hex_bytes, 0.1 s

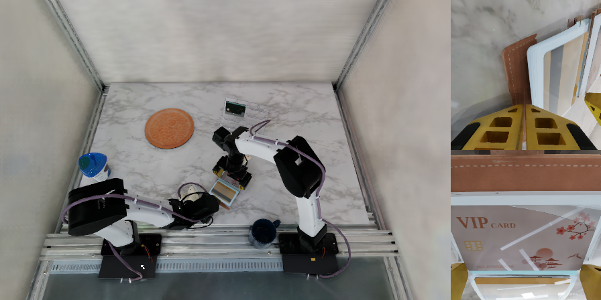R 25 929 405, -12 97 -21, 86 -1 -52, 85. L -28 942 324, 45 72 53, 47 -69 55, 0. Camera 954, 1 86 51, 100 -1 0

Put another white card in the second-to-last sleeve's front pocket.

81180A8017FB81B803000800800800800800800FFF
